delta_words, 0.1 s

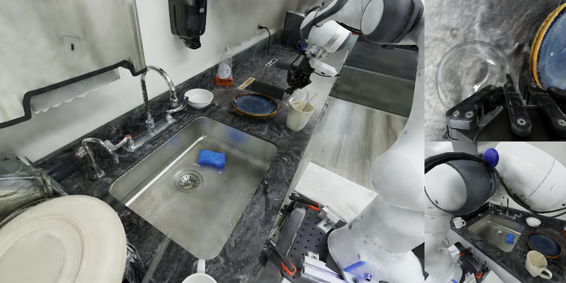R 404 446 920, -35 94 -5, -93 -35 -13, 16. Camera 533, 3 65 76, 100 -5 0

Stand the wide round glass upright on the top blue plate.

R left 1 down 3 away 7 tipright 1 close 16
